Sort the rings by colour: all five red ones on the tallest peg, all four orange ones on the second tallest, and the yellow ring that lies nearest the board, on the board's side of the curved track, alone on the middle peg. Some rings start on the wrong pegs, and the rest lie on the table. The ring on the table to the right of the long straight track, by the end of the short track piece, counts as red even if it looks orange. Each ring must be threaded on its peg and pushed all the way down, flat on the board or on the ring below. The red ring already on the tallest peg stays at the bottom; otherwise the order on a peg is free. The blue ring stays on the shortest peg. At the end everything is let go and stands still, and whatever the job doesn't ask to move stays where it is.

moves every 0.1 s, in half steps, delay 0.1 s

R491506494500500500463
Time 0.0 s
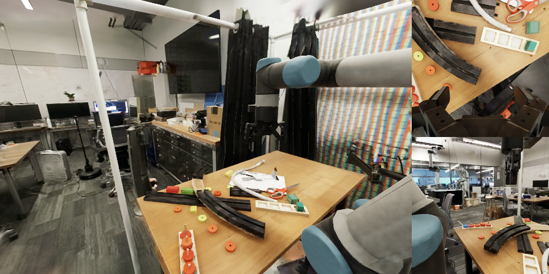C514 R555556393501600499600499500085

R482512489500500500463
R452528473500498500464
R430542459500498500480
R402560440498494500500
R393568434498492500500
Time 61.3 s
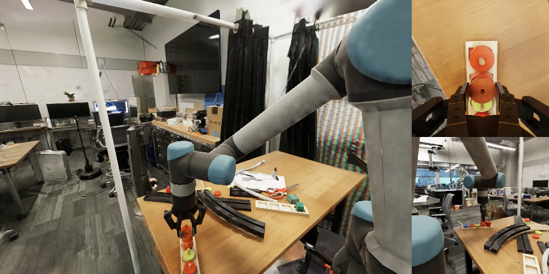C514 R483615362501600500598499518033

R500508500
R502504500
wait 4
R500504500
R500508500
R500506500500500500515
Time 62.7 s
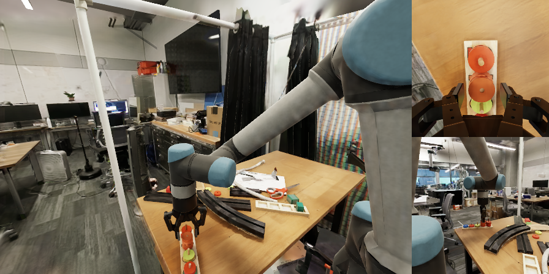C514 R484617362501600500598499518048

R513486422
R516492399
R516522407
R511546434
R506552468
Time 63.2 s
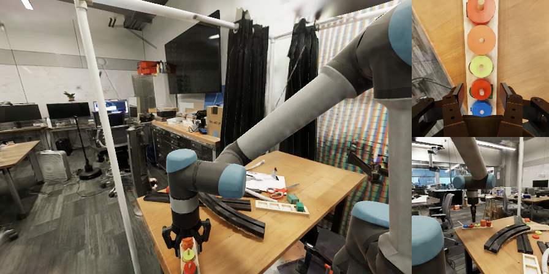C514 R487619344501600500598499518047

R501540485
R500524498
R500516500
R500508500
R500504498
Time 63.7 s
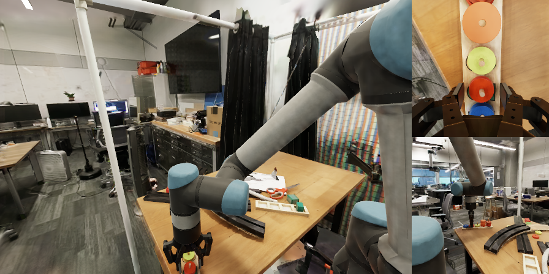C514 R487625342501600500598499518047

hold
hold
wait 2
R500500500498500500481
R500500500498500500481
R500500500500500500473
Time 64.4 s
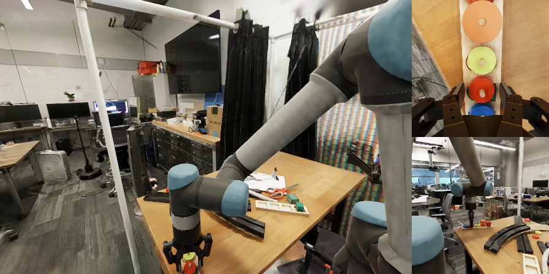C514 R487625342500600500598500518032

R500498500500500500487
R500492500500500500487
R498486500500500500487
R498466500
R496450501
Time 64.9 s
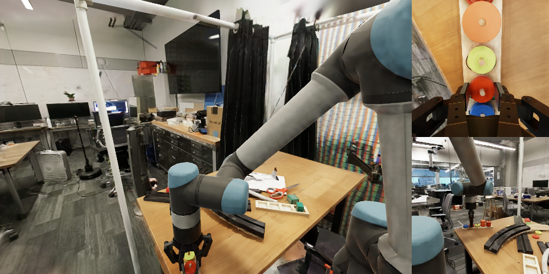C514 R487623342501600499598499518033

R495426515
R492416530
R485436577
R478464613
R477488629
